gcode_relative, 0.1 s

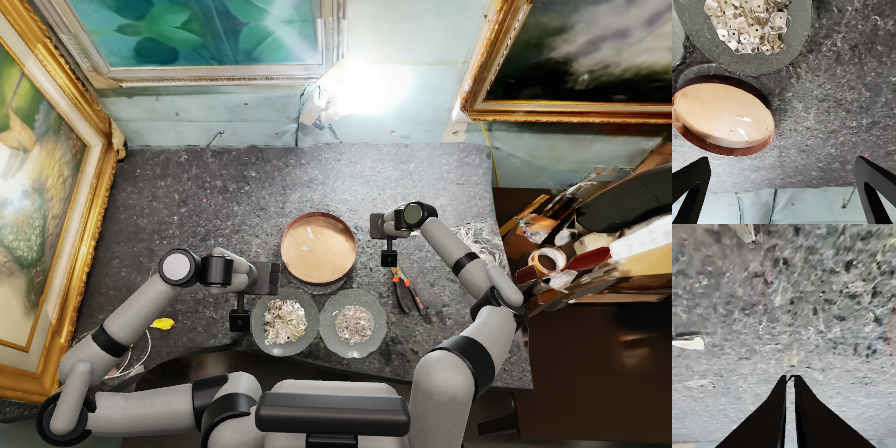R 538 -118 64, 34 2 -94, -2 100 1, 5. L 299 196 248, 28 1 -96, -1 100 0, 89. Camera -48 -11 1160, 48 3 -88, 5 -100 0

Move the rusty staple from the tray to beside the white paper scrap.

T1 G91 G1 X1.4 Y-13.2 Z-0.6 A0.3 B-1.1 C0.1 S0.0
